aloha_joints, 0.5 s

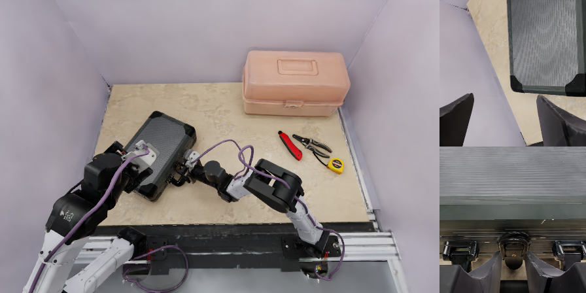R joints 57 128 59 61 -5 -2, 295 172 48, 46 87 -15, 88 -47 0, 27. L joints -27 42 66 -60 -23 34, 208 296 290, 83 2 -56, -42 -65 -63, 73. Camera -83 7 925, 47 0 -88, -1 -100 -1
[-0.466, 0.738, 1.152, -1.049, -0.405, 0.591, 0.81, 0.990, 2.230, 1.024, 1.072, -0.094, -0.027, 0.30]

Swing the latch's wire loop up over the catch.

[-0.466, 0.738, 1.152, -1.049, -0.405, 0.591, 0.80, 0.987, 2.181, 0.984, 1.070, -0.096, -0.022, 0.19]
